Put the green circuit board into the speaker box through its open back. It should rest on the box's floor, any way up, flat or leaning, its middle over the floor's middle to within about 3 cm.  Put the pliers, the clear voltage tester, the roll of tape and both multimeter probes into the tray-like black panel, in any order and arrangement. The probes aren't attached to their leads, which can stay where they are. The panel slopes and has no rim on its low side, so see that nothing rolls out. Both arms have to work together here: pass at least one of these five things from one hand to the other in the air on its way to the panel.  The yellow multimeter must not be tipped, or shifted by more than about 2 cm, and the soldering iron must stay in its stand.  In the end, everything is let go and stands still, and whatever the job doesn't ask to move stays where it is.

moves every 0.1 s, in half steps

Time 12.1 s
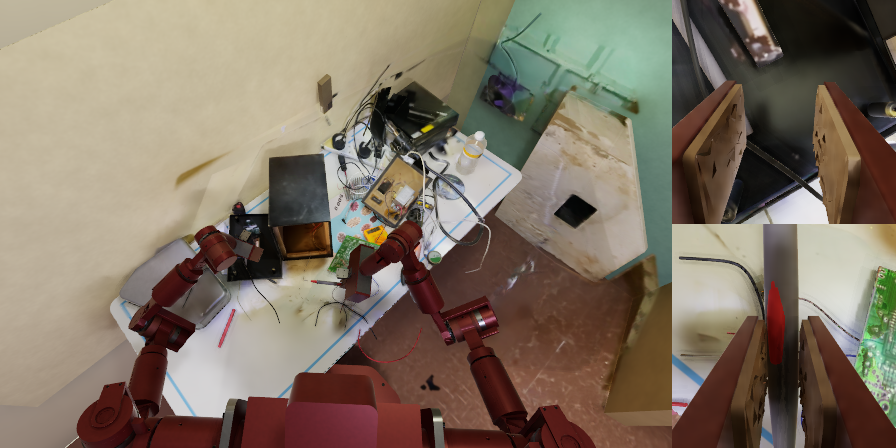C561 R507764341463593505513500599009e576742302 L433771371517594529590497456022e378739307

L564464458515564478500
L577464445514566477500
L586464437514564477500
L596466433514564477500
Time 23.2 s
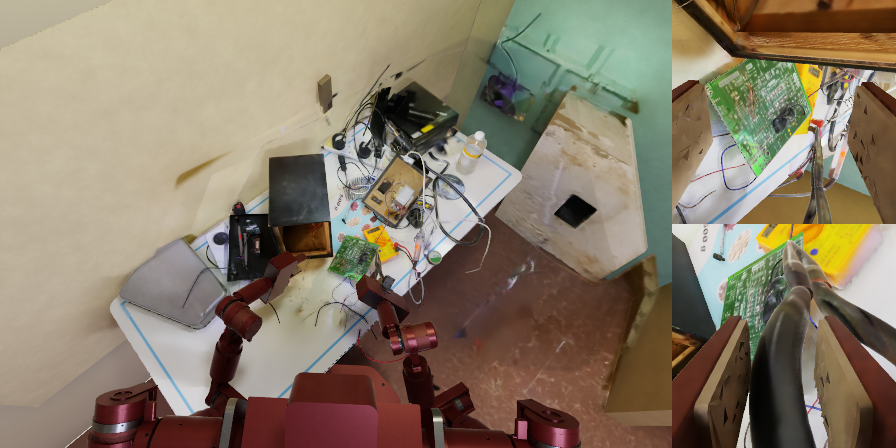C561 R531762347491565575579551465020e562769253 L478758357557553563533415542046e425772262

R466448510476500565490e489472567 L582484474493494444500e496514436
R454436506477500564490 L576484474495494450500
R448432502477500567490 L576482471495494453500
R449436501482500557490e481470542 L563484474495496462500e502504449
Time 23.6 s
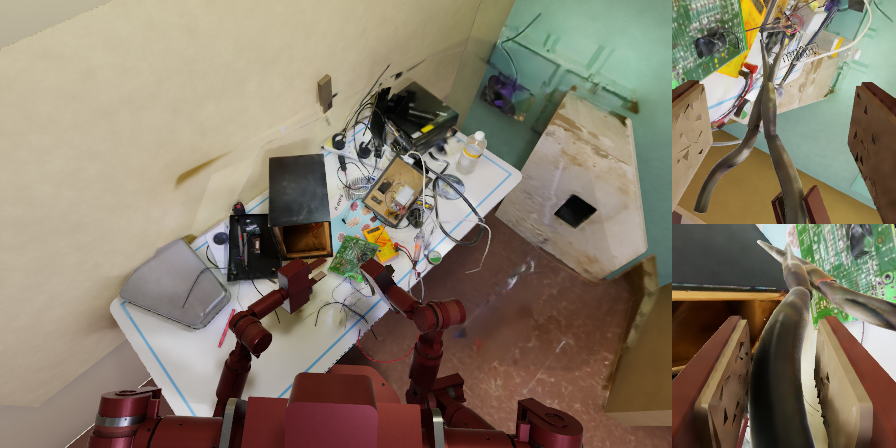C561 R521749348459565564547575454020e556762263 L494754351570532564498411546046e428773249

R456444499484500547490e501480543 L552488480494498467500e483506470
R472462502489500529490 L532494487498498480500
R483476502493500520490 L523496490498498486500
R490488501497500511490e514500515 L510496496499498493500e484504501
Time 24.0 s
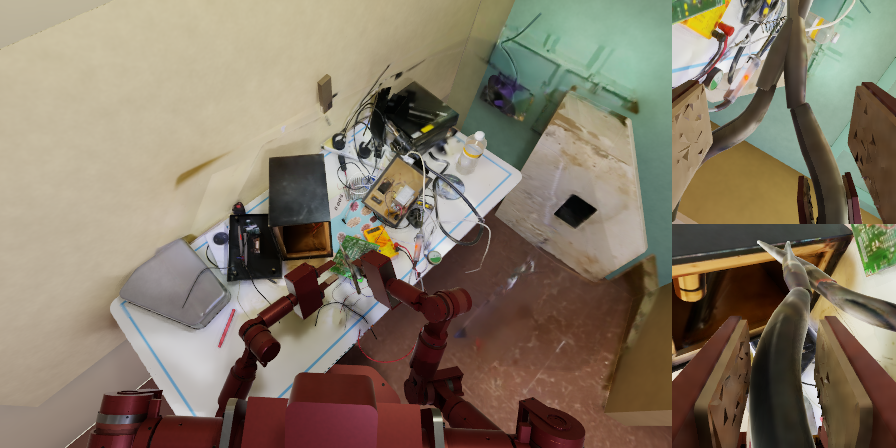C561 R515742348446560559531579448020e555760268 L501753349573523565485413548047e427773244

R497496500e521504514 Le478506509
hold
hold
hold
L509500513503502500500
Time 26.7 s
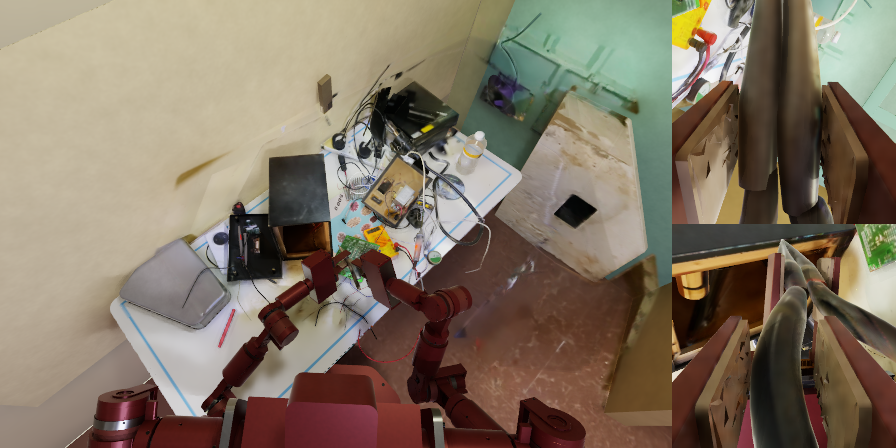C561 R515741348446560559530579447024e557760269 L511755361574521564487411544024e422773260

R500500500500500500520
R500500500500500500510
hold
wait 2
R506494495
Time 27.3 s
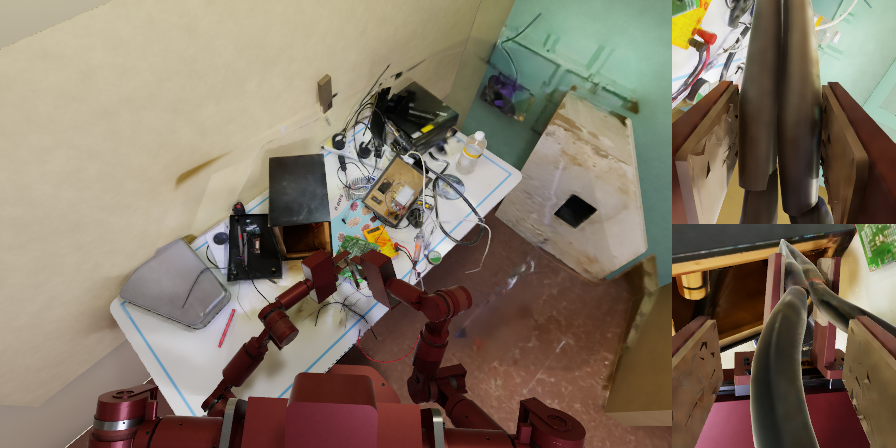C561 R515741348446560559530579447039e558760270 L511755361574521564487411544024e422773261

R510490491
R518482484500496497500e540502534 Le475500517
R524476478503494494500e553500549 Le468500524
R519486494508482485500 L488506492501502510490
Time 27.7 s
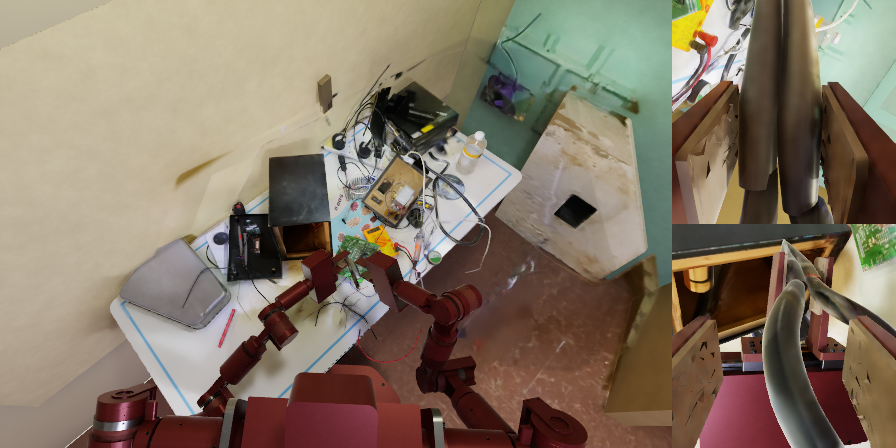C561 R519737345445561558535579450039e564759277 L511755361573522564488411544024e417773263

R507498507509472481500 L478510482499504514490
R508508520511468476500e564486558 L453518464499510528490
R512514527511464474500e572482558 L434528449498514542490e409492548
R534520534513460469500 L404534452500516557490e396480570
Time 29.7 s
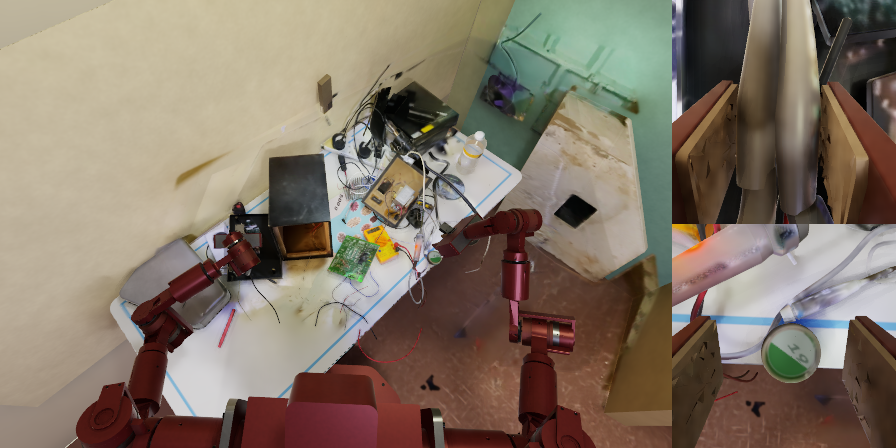C561 R585767378471592526570502572039e620740301 L420786388482589541598515511024e381736310

R522510509502490493500 L477532513504494504490
R510504505502494496500 L483518508504494502490
L480502508504492502490
L481496509504494502490
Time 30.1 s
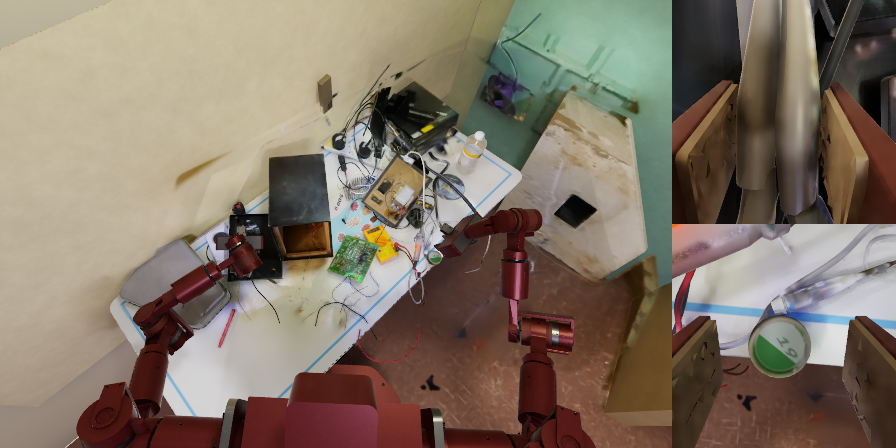C561 R586769378472593525567500574039e619740302 L420790388482589541598515510024e382737310

L483496508504494502490
L480496508504492502490
L480498508504492502490
L488498505
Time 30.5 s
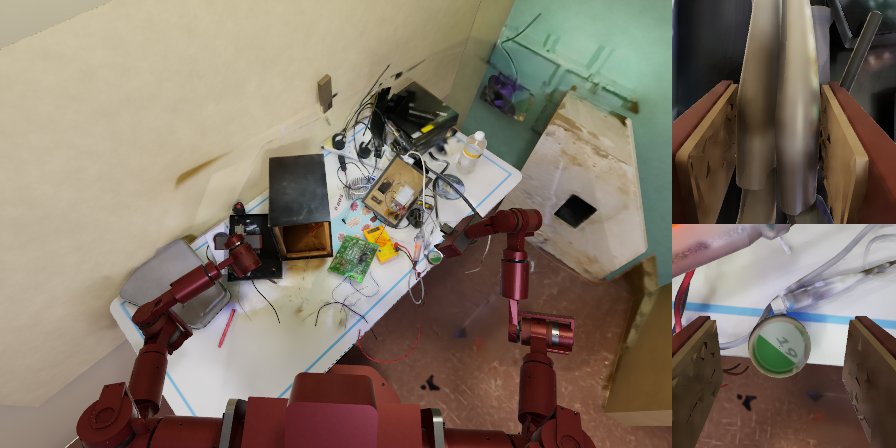C561 R586769378472593525567500574039e619740302 L419789389481589542598515512024e381737310

L494498503
L496498501
hold
hold
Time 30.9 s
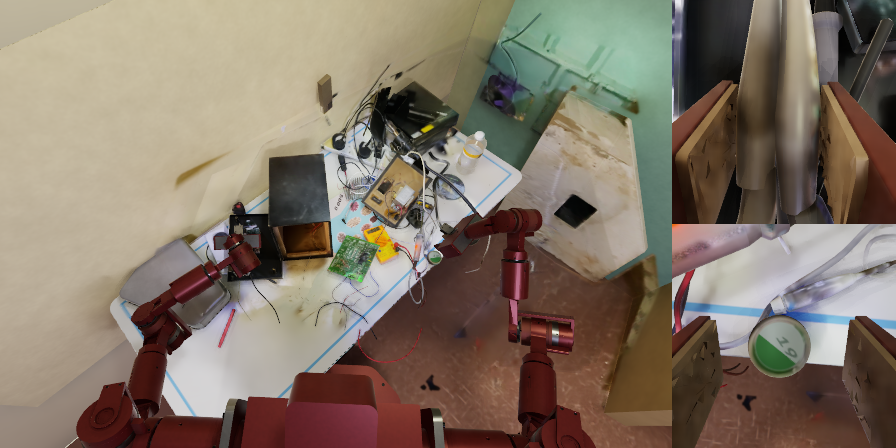C561 R586769378472593525567500574039e619740302 L418789389480589542598515513024e381737310

hold
hold
R500512500500502500535 L500500500500500500514
R500522500500502500535 L500500500500500500511
R500542497500500500512 L500488497
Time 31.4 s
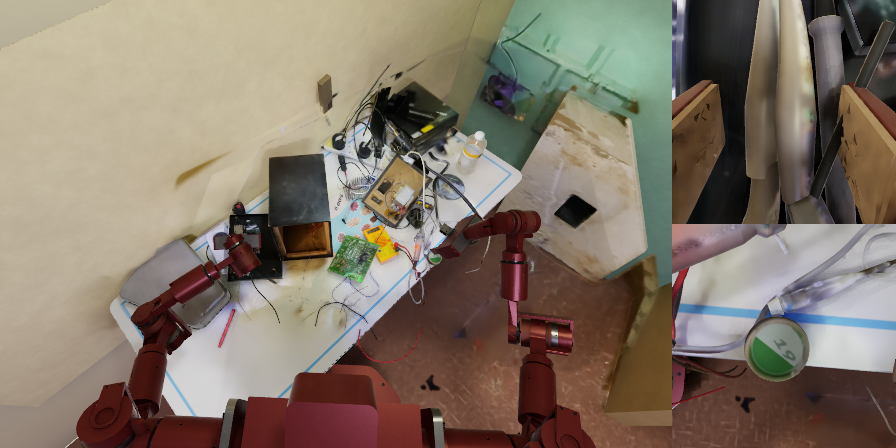C561 R586772379473593526567499574074e619742300 L418789389480588542598516513037e381736310

R500558497 L503476494
R499578496 L508452488
R499590496e482542468 L508434482
R502584496499502501500e480538472 L508426485
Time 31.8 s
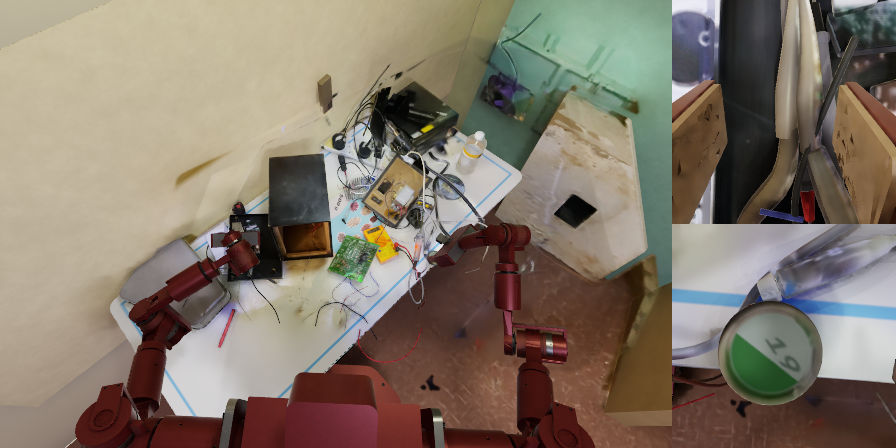C561 R587788378473593526568499574074e618748295 L419778386480588542598516513036e380733312

R499570496 L506426486
R500548497 L505444490
R500532500 L505462493
R500516500 L502484496
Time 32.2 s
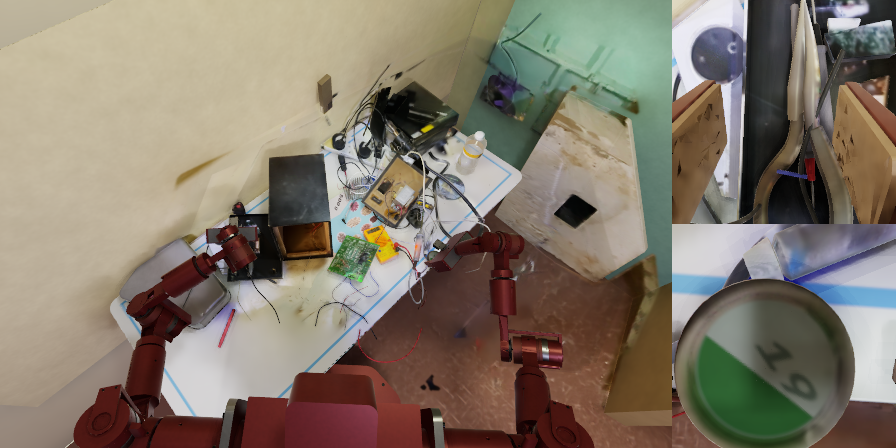C561 R587797378472593526568500573074e617752292 L420768385480588542598516514036e380729314

hold
hold
hold
R496500496500498500460 L501500499500500500539
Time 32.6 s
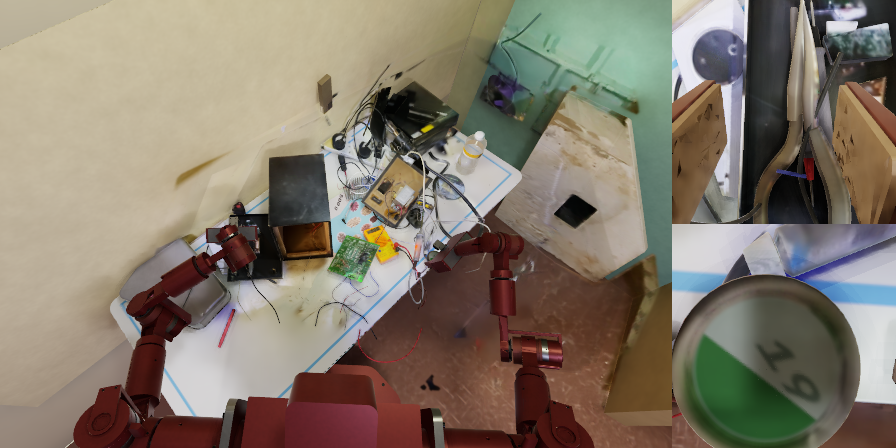C561 R587797378472593526568500573062e617752292 L420767385480588543598515514048e380729314

R493500493500498500460 L500500500500500500539
R496500496500500500460 L506498495499502496515
R499500499500500500460 L512494489498502491500
R500500500500500500460 L522490480497504481500
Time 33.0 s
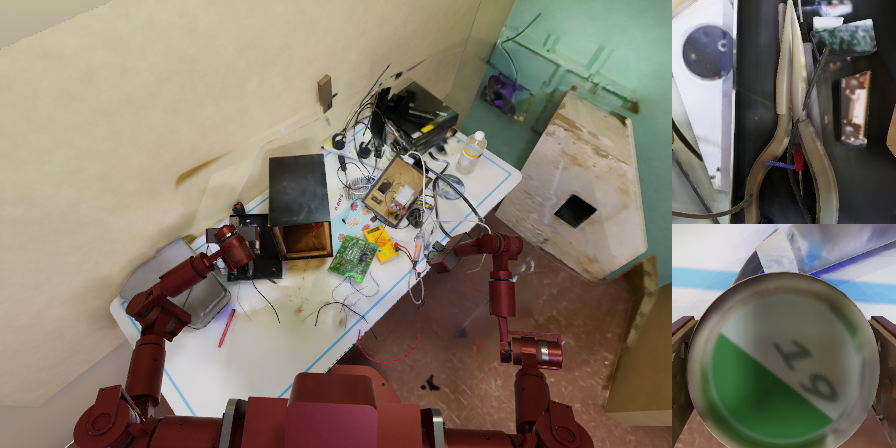C561 R586797377472593526568500574049e617752292 L422766383485590542599510512074e379730314

R500500500500500500460 L531488472497506473500
R500484500 L541484462494508464500
R500470500 L550478454493510457500
R494446484507498513490 L558474447494510452500
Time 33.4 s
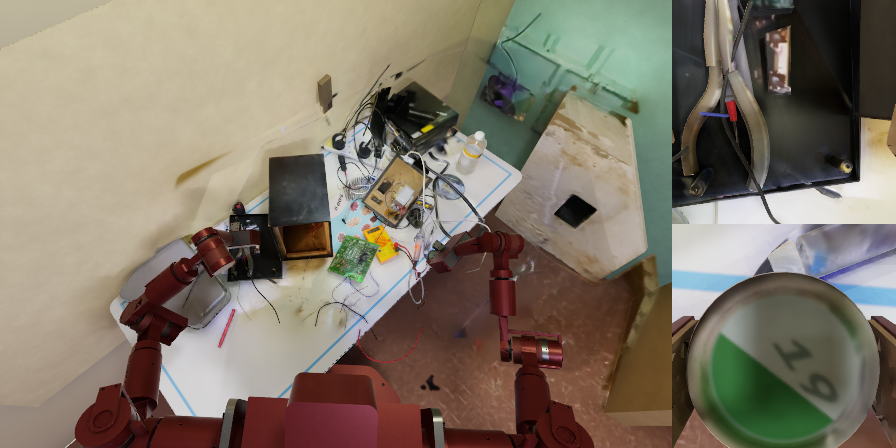C561 R585793376470592526567500574049e617753291 L432761375514591539598483506074e374734309

R487426471514494525490 L562474443492510447500
R481412452522490539490 L566474445492512447500
R470398438529486549490 L570474449492512447500
R446406435532484555490 L577474454492512447500
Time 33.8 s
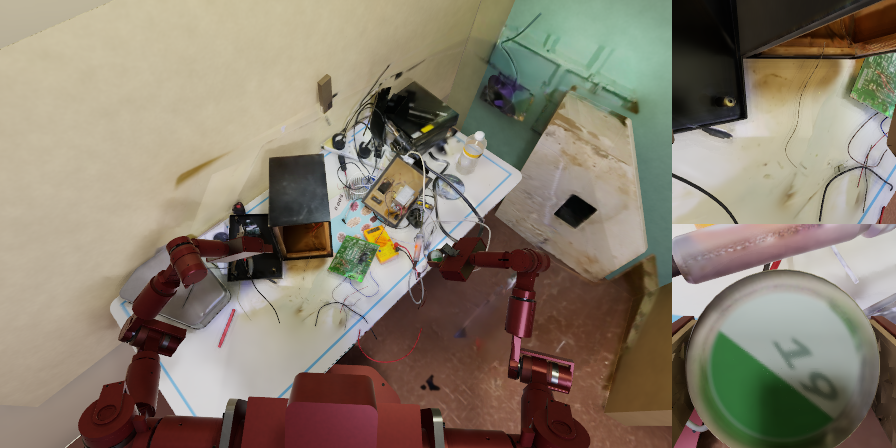C561 R579773366442572537559506580049e621759280 L446755364551580531584446500074e372743301

R422416441534482558490e464556422 L581474455492512447500
R399430449533484559490e434558428 L588474460491512446500
R384442457533484559490 L592474464491512446500
R377452461530484557490 L589476464491512446500
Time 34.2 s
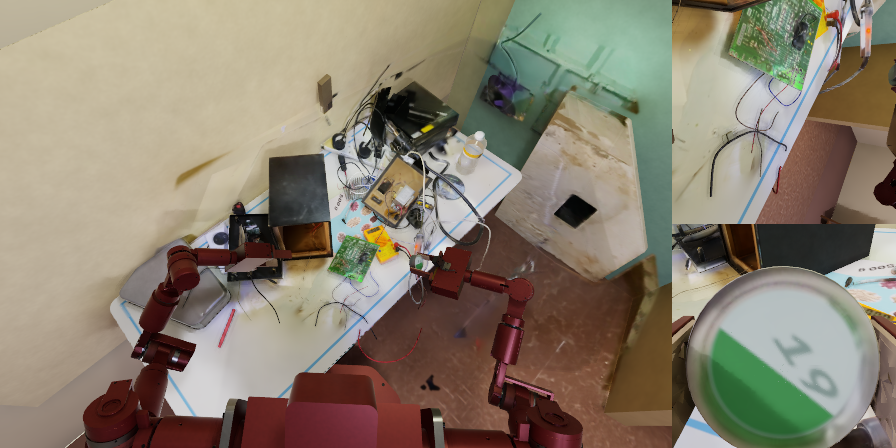C561 R557758356414530541545507589049e609770265 L465749356581554521556417496074e377755293

R376456465527486554490 L587476464491512446500e559560452
R374454466526486549490 L584476461490510447500e566558448
R376452465523486546490 L582476460490512447500
R378450465520490539490 L572478464492512450500
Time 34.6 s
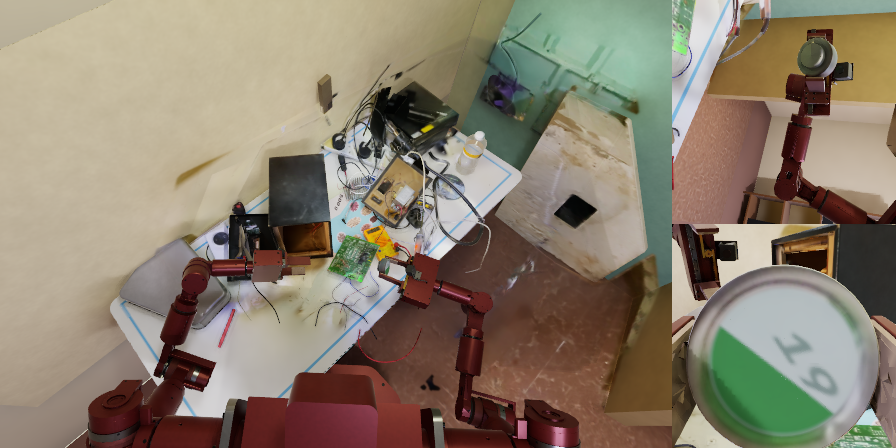C561 R532748349406491534534502594049e587774257 L483744348597520511521402498074e389765283

R380448464516492532490 L567478466492510453500
R397452467510494520490 L555482471493508460500
R412458472507496513490 L544484476493506469500
R440472482505498509490 L530490483495504480500
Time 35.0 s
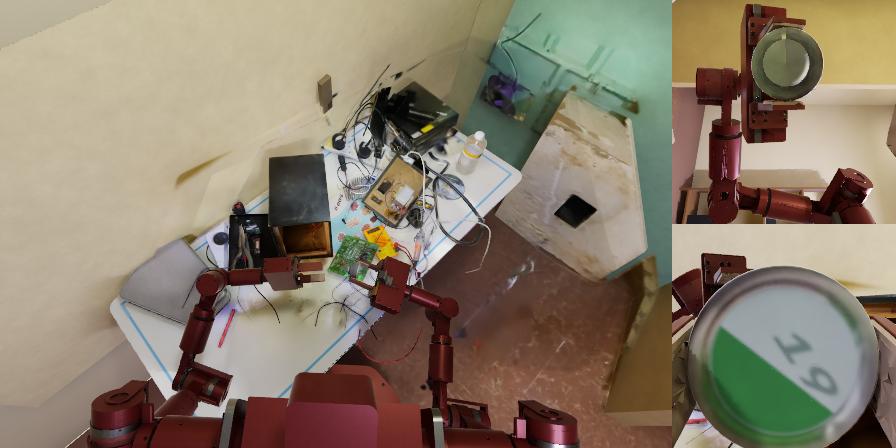C561 R511738343408475529530500595049e572772252 L493741342600495505495400502074e400770275

R461482487503498506490 L522494488498504486500
R482490495e504502496 L509496495499502493500
R494496497e513504499
hold
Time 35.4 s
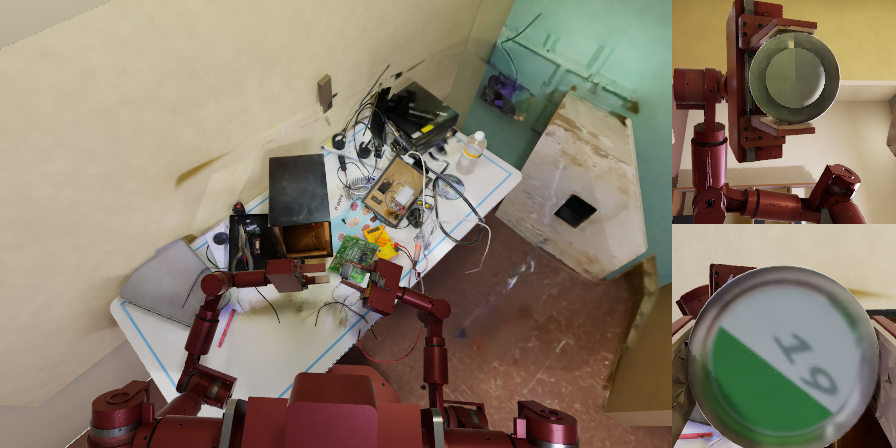C561 R507737341408474529530499595049e571772251 L495740341599490504490401502074e403771274

hold
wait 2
L514496501
L527492500
L548486499
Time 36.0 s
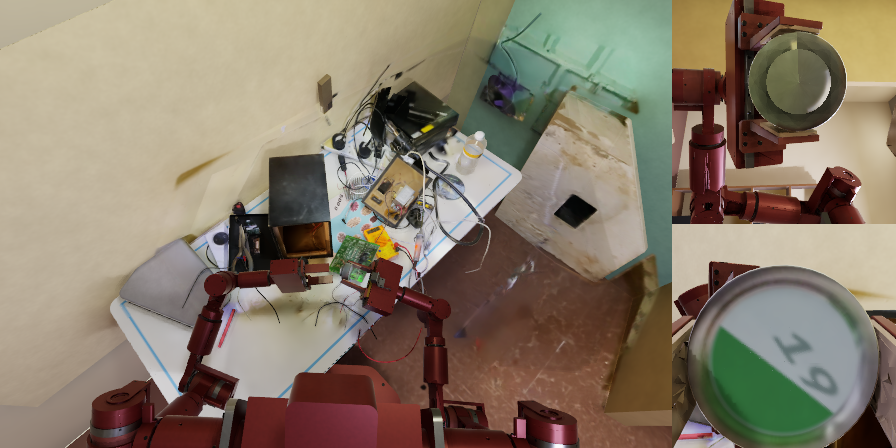C561 R507737341408474529530499595049e571772251 L499740341599490504490401503074e405771274

L564484501
L555488501
L540494502
L520496501e492496510
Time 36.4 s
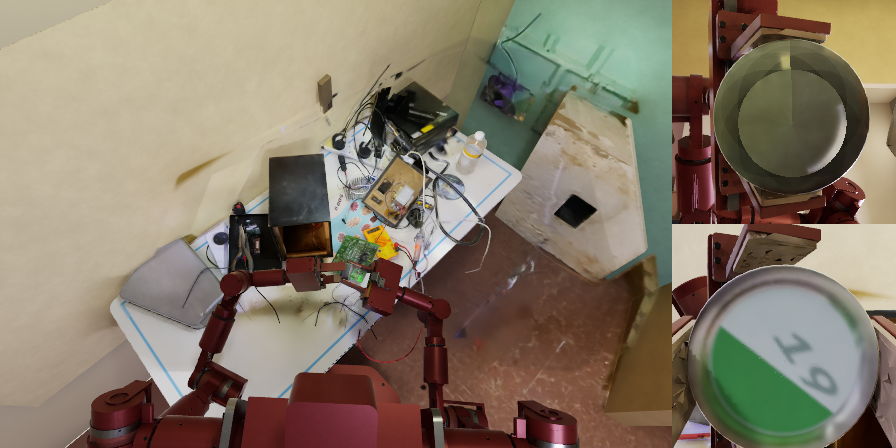C561 R507737341408474529530499595049e571772251 L509738341599490504490401503074e411770276

L506498500e484498506
hold
hold
hold
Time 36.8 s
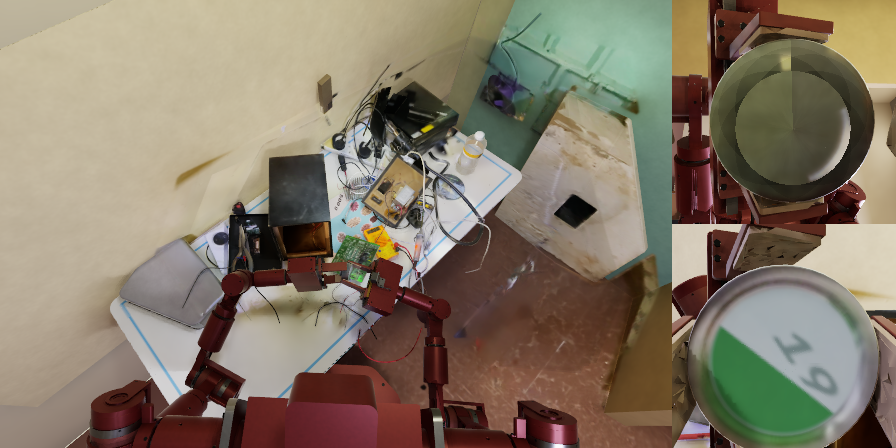C561 R507737341408474529530499595049e571772251 L509738341599490504490401503074e409769277

L500500500499500499460
L500500500499500499460
L500498497500500500460
L500500500500500500460
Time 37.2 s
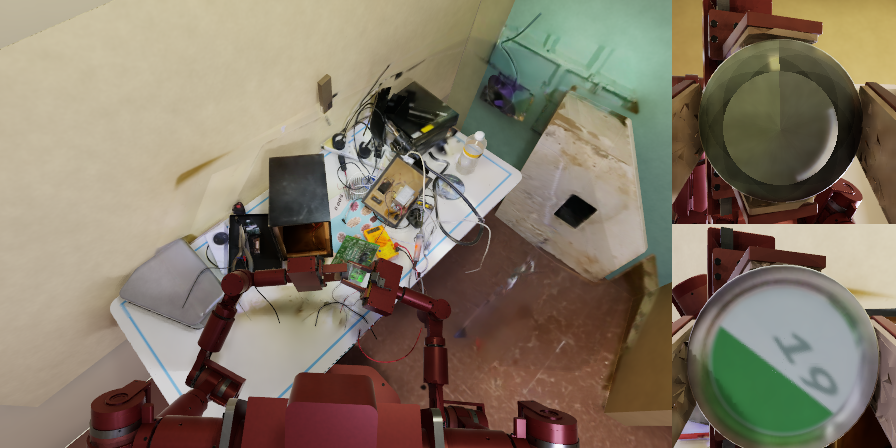C561 R507737341408474529530500595049e571772251 L509737341599489504489401504049e409769277

L500502500500500500460
L500500500500500500460
hold
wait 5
R500500500500500500520
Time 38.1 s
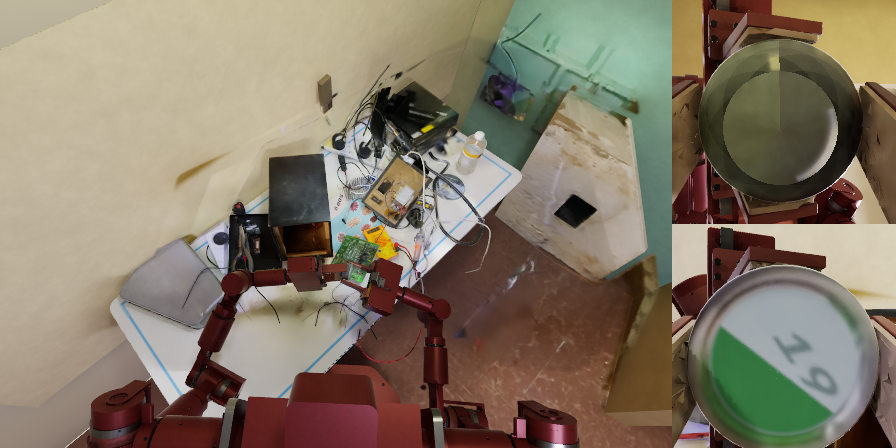C561 R507737341408474529530500595052e571772251 L509737341599489504489401504049e409769277

R501500501500500500520
R500500500500500500513
hold
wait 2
R513504496
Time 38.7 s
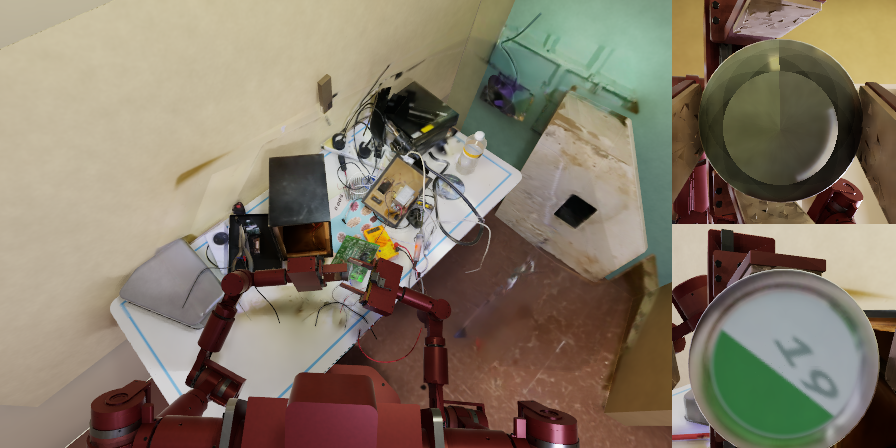C561 R508737341408473529530499595069e571772251 L509737341599489504489401503049e409769277

R526508493
R553516495493504498500
R572520499486508497500
R593526518466518493500e558516471 L489508502505502506490e468494516
